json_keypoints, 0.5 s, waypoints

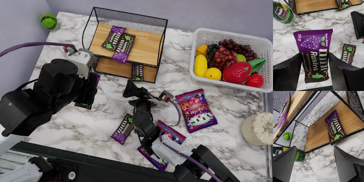R 384 20 118, 99 13 -9, 2 -65 -76, 75. L 308 175 232, 69 -12 -71, -17 -99 0, 52. Camera 134 -29 779, 32 7 -94, 18 -98 -1
{"right": {"points": [265.9, 4.9, 129.2, 383.7, 51.1, 154.4, 385.1, -10.8, 82.5]}, "left": {"points": [224.8, 189.5, 317.6, 301.7, 139.8, 232.0, 314.1, 211.0, 232.4]}}

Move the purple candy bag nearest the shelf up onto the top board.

{"right": {"points": [265.3, -10.4, 116.8, 375.3, 56.0, 102.7, 387.4, -37.1, 84.1]}, "left": {"points": [226.1, 189.5, 317.9, 305.1, 155.8, 231.9, 312.1, 194.9, 232.1]}}
